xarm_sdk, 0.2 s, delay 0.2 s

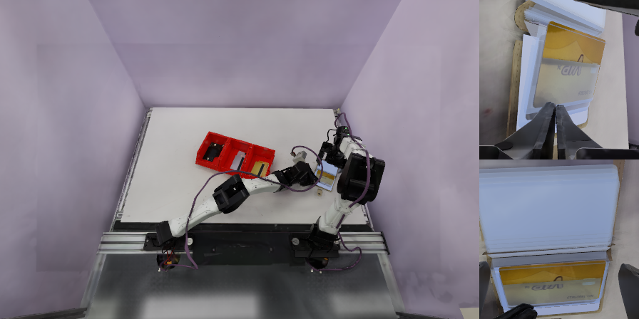R 341 -429 52, 22 -21 -95, -46 -88 9, 86. L 288 -366 22, 41 -81 -42, -17 -52 84, 0. Camera -169 13 969, 52 0 -86, 0 -100 0
right.set_servo_cartesian([341.4, -429.5, 52.2, 174.8, -16.7, -26.0])
right.set_gripper_position(832)
left.set_servo_cartesian([287.6, -366.1, 21.5, 116.8, -20.4, 16.7])
left.set_gripper_position(0)

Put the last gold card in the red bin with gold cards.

right.set_servo_cartesian([336.4, -424.0, 38.0, 174.0, -13.7, -24.1])
right.set_gripper_position(825)
left.set_servo_cartesian([284.8, -354.6, -5.8, 122.1, -20.0, 15.4])
